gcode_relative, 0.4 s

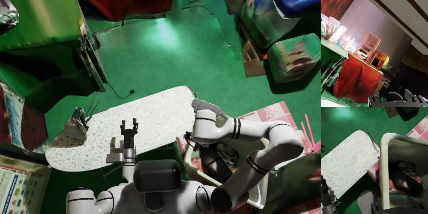R 213 -168 406, 7 -5 -100, -42 -91 2, 64. L 380 124 173, 100 -3 7, -6 -86 51, 64. Camera -7 -28 1397, 35 -1 -94, -5 -100 -1

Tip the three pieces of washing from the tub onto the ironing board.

T1 G91 G1 X-0.8 Y3.5 Z-17.6 A-0.7 B-2.2 C0.4 S64.2
